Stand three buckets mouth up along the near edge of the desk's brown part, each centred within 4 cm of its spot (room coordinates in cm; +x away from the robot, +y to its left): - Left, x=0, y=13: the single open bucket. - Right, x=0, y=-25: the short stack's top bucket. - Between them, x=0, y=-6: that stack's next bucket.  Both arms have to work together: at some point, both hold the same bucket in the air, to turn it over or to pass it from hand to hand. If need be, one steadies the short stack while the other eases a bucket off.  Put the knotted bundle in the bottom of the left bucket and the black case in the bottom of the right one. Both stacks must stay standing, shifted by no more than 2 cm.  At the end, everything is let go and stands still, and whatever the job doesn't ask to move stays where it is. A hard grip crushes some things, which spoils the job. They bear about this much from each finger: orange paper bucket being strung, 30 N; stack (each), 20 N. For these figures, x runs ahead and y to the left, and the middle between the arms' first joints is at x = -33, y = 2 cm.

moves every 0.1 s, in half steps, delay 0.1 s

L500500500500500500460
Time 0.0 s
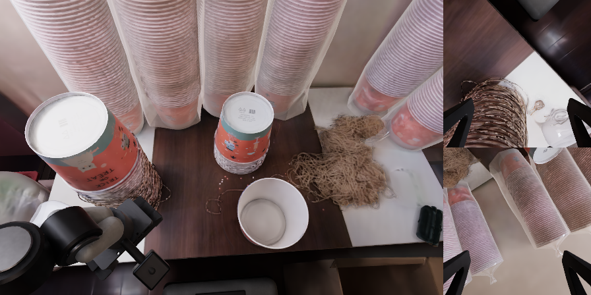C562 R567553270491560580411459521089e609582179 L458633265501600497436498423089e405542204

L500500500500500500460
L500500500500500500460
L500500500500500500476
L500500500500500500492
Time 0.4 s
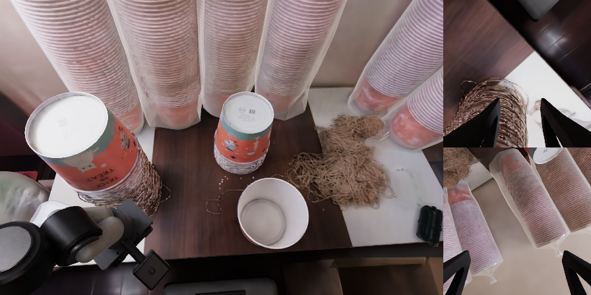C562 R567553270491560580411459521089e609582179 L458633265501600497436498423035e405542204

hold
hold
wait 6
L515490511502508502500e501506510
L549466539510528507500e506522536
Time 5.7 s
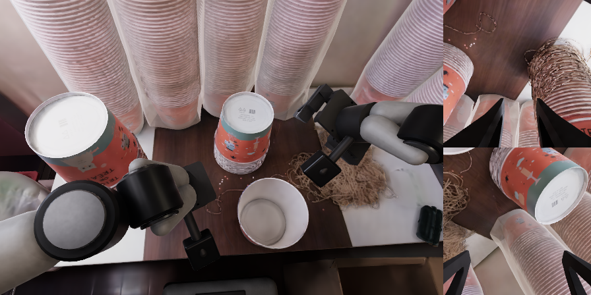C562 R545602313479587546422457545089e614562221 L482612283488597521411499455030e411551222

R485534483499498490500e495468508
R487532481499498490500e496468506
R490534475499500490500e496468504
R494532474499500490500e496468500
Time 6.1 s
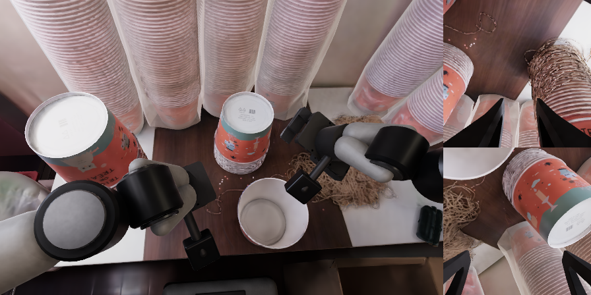C562 R543610308485589542419464546089e614557222 L482612283488597521411499455030e411551222

R498528472499498490500e496468498
R500526470501498492500e496468496
R504524470501498492500e496470494
R504524466501498490500e496472494
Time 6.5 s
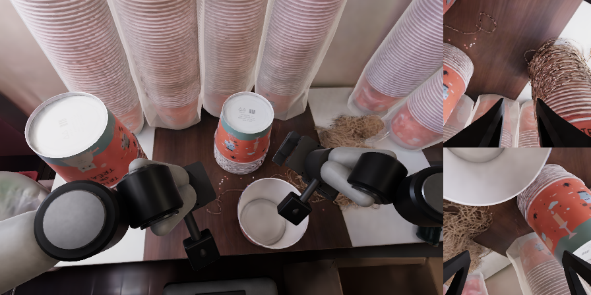C562 R542619301490592539416471546089e613551222 L482612283488597521411499455030e411551222

R504520466503498490500e495474492
R504518464501498492500e497474490
R504516464500498494500e497474490
R506514466502498494500e497476488
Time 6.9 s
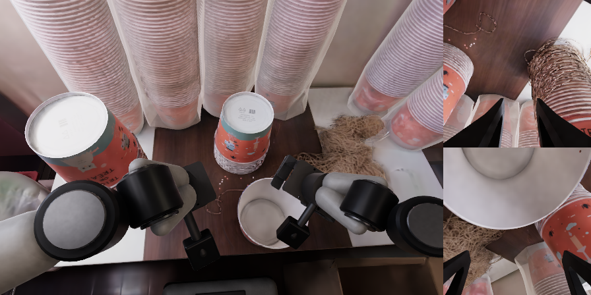C562 R543625292496593537414478546089e612547220 L482612283488597521411499455030e411551222

R510514467502498494500e497478488
R508512468502498494500e497480488
R508510468502500494500e497482488
R506506472502500496500e497482488
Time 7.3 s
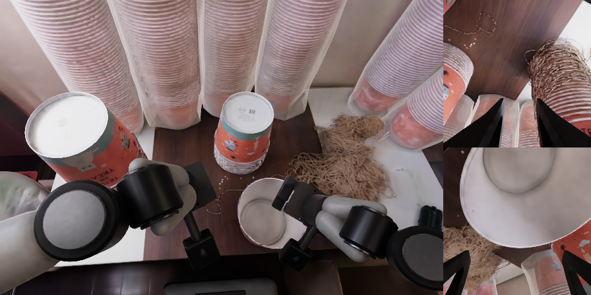C562 R545630283500593536412482545089e611543218 L482612283488597521411499455030e411551222

R506504472502498496500e497484488
R506504476e497486490
R505504478502498498500e499488490
R505502484e499490492
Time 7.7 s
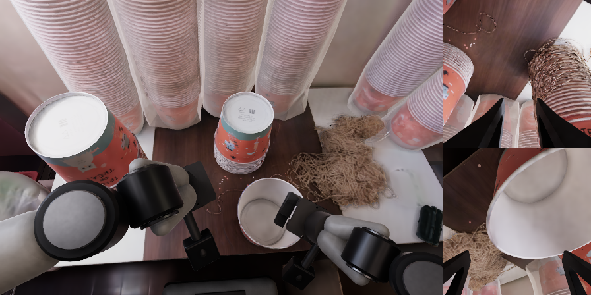C562 R547632276502593536412485544089e611540216 L482612283488597521411499455030e411551222

R503500486502500498500e498492494
R501500488e498494496
R500498494e498496498
R498496498e498496498
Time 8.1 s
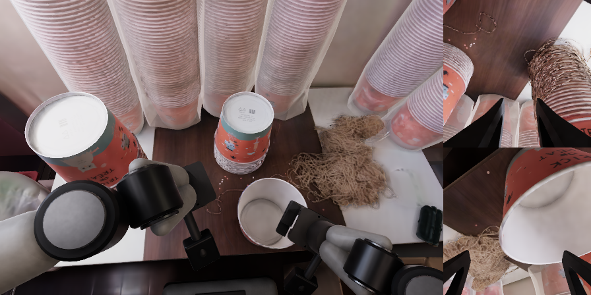C562 R548633273503593536411486544089e611538214 L482612283488597521411499455030e411551222

Re500498500
R498496502
R498498504
hold
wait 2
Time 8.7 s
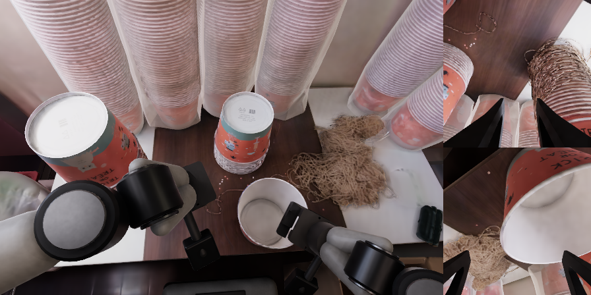C562 R548633273503593536411486544089e610538214 L482612283488597521411499455030e411551223

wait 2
L501498508502502500500e502502504
L508498531506508502500e509512517
L516494563512514503500e518526533
L526488592518518503500e529538548
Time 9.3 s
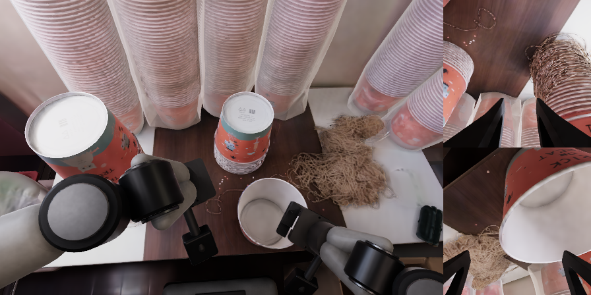C562 R548633273503593536411486544089e610538214 L482612287487596524409498458030e413552225

L533486606520522505500e540546559
L541488613518524507500e552554564
L546486615518522507500e564556566
L549486611516522507500e572554565
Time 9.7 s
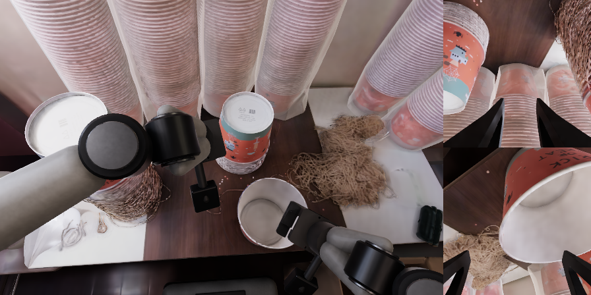C562 R548633273503593536411486544089e610538214 L487608310486591540404497472030e421560236

L550490600510520507500e578552559
L548496585506516506500e583546554
L548504567502516504500e581538543
L545512547498516504500e574532535
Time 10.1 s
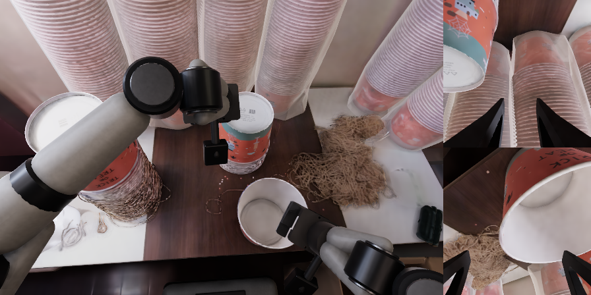C562 R548633273503593536411486544089e610538214 L494606331485586548402491484030e436569247

L538514535496512504500e564524526
L535512520494510502500e551516519
L525508510496506500500e531510510
L512504503e512506503
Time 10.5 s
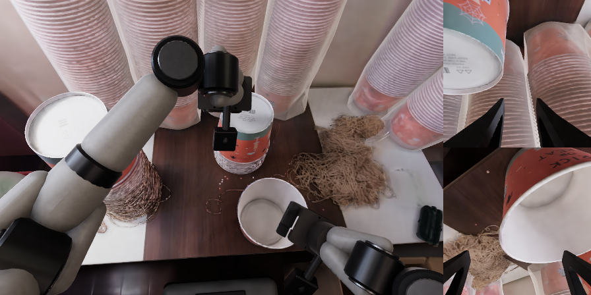C562 R548633273503593537411486544089e610538214 L500608337486587547401488493030e447573252

L504504498
hold
hold
hold
R510502503500500498460 L506514504
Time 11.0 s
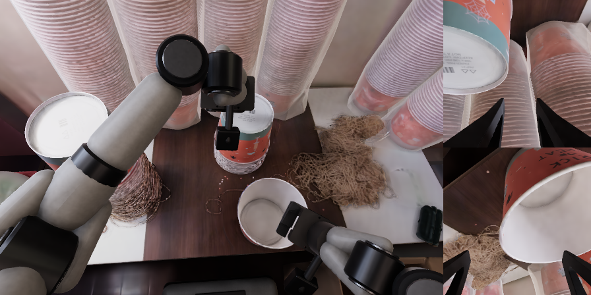C562 R548633273503593537411486544089e610538214 L501608337486587547401488493030e449573253

R520506503498498498460 L511526509
R522520503498498498465 L521542511e514490505
R522530505500502498485 L525546510498502496500e514488507
R512526501e491500515 L517528509
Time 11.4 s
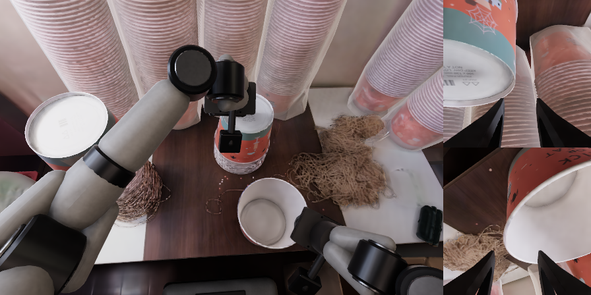C562 R550635274503593537411486543040e610538214 L503616339486588546401488493030e451574253

R504526500498500498491e489500519 L511510509
R502524506500498498491 L512512503
R499522510502500500495 L508516501
R504524502 L504518500e500492502
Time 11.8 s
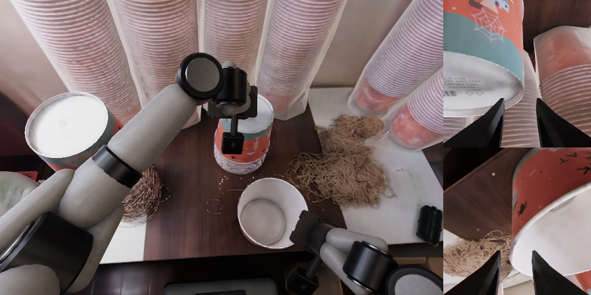C562 R550640274503593536411486543029e609539217 L504619340486587547401488493030e452573254

R504522500 L506516498e500490502
R504518500 L502508500
R504516500 L500508500
R504514500e493498512 L498510500
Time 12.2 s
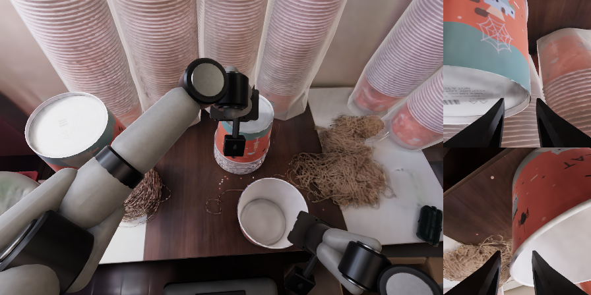C562 R550643274503593536411486543030e609541219 L505621340487587547401488494030e453573254

R504514498e491496513 L500510500
R504510502 L500512500
R504506506 L500514498
R506506502 L498514498
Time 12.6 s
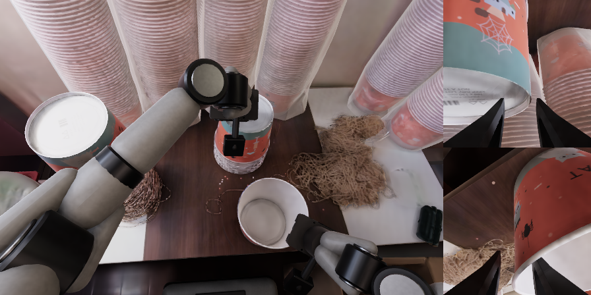C562 R550646273503593536411486543030e608541220 L505621341487587547401489494030e453573254

R504504500 L498514496
R504504502500502498476 L498514496498498500476
R504504500500500498476 L500514496498498500476
R506504500498500498490 L500512496498500500490
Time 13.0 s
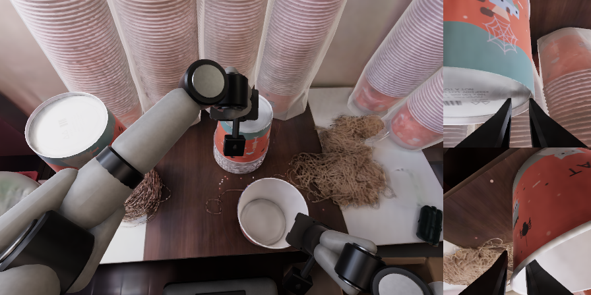C562 R550646274503593537411486543011e608542221 L506621341487587548401489493010e453573254

R506502500 L498510496
R506504498 L498508496
R506504498 L498510496
R504502498 L500510496
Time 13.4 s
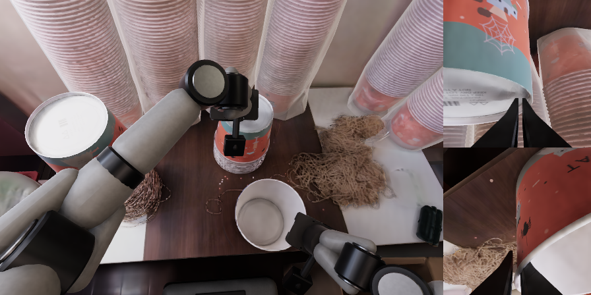C562 R550646274503593537411486543006e608542221 L505621341487587548401489493004e453573254

L498508496
L500508496
L498508496
L498508496
L498508496
L498508496
L498508496
R496492500 L498508496
R492484499 L498508496
R462464497502500504500 L498508496
R434448496 L498508496
R416458494 L498508496
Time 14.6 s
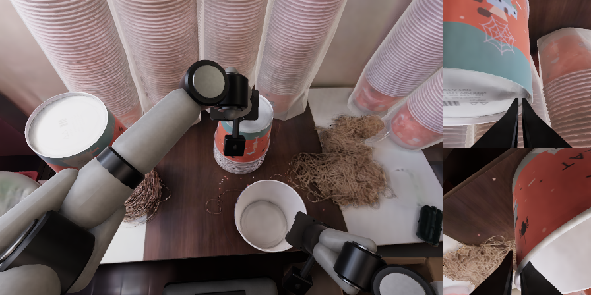C562 R548642274505593536411488544006e607541222 L505621341487587548401489493004e453573254

R414476494 L498508496
R416484494e470518556 L498508496
R412490492e464520560 L498508496
R414490496 L498508496
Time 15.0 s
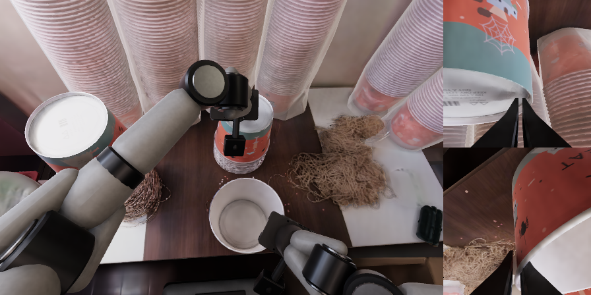C562 R534638272505593536411487544006e603545229 L505621341487587548401489493004e453573254

R416492498 L498508496
R416496494 L498508496
R414496494 L498508496
R416494494 L498508496
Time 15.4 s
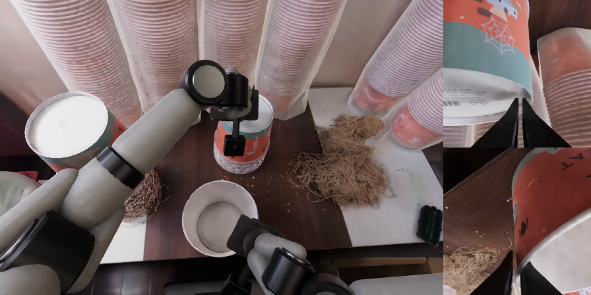C562 R519638271505593536411488544006e595551241 L505621341487587548401489493004e453573254

R414500492 L498508496
R420506495e437532544 L498508496
R430508493e441526536 L498508496
R448504495 L498508496
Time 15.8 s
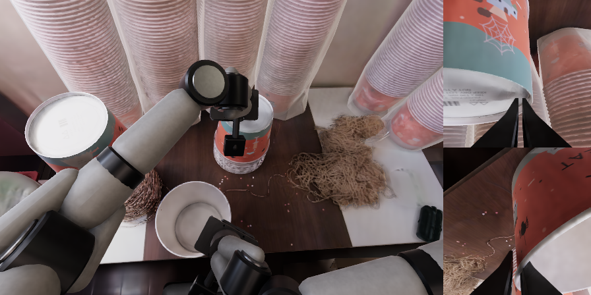C562 R505639271504593537411487544006e584559249 L505621341487587548401489493004e453573254

R464510494 L498508496
R472516494 L498508496
R476516494 L498508496
R476510494 L498508496
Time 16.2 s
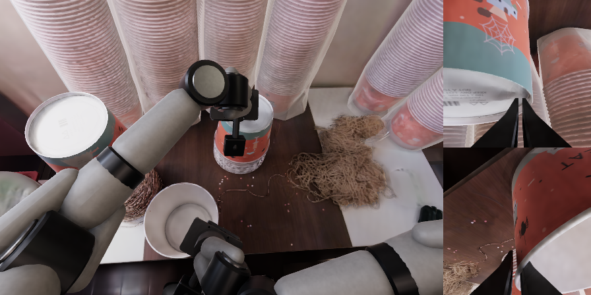C562 R499642270504593537411487544006e578562252 L505621341487587548401489493004e453573254

R480506497 L498508496
R482506497 L498508498
R484504497 L498508496
R488508497 L498508496
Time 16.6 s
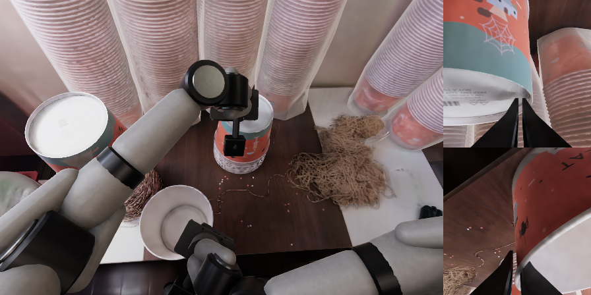C562 R496645270504593537411486544006e575565253 L505621341487587548401489493004e453573254

R490510497 L498508496
R492508497 L498508496
R494504496500500504523 L498508496
R494502494500500504523 L498508496
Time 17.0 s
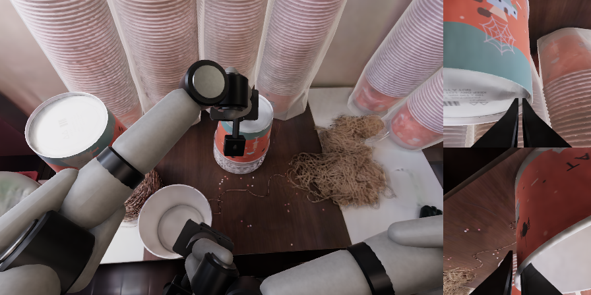C562 R496646270504593537411486544011e574566254 L505621341487587548401489493004e453573254

R494500496500500502514 L498508496
R492496499 L498508496
R492496499 L498508496
R494498500 L498508496
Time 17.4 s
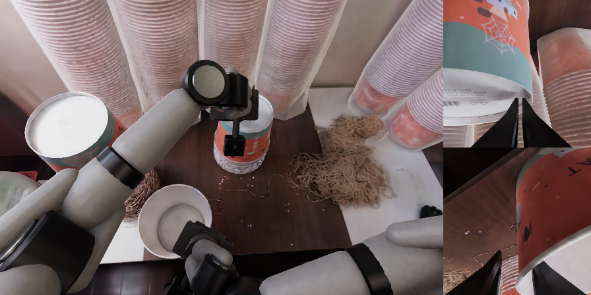C562 R495646270504593536411487544028e574567254 L505621341487587548401489493004e453573254

R496498500 L498508496
R496498498 L498508496
L498508496
L498508496
L498508496
L498508496
L498508496
L498508496
L498508496
L498508496e508530495
L498508496e513542493
L500510496
